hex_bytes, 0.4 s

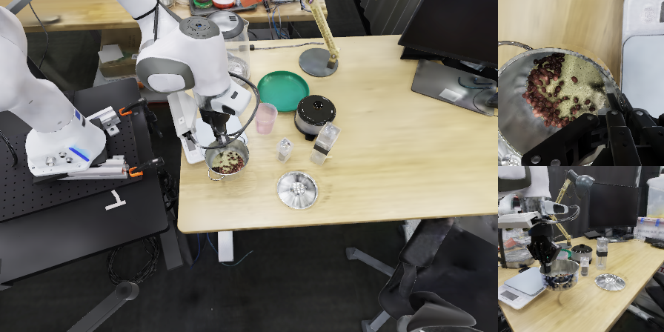R -78 665 409, 3 99 -10, -32 10 94, 6. Camera 760, 0 89 45, 100 0 0

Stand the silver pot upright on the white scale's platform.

7BAABD78E800800800FFF
